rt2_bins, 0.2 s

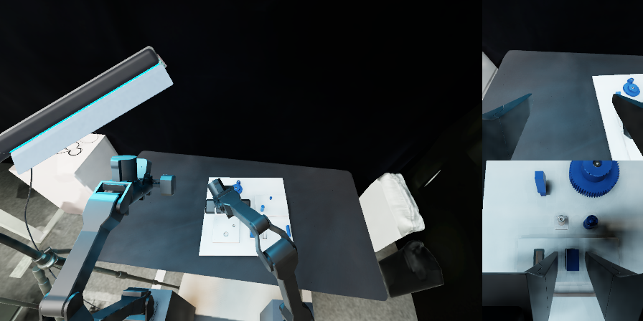R 398 11 32, 44 3 -90, 7 -100 0, 29. L 352 253 287, 78 1 -63, 2 -100 0, 86. Camera -44 -67 861, 66 4 -75, 7 -100 1

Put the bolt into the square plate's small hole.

0 128 128 131 128 128 128 167 128 128 128 128 128 128 0
